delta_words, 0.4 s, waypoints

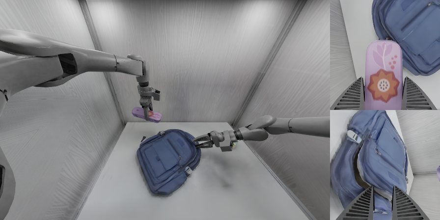R 217 556 414, -81 55 20, -47 -82 34, 40. L -118 412 560, 1 99 12, -18 12 -98, 89. Base. Camera 675, 0 55 83, 100 0 0

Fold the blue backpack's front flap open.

R left 10 down 9 near 2 tipaway 0 open 18 L up 1 tipaway 0 close 6 B500500500
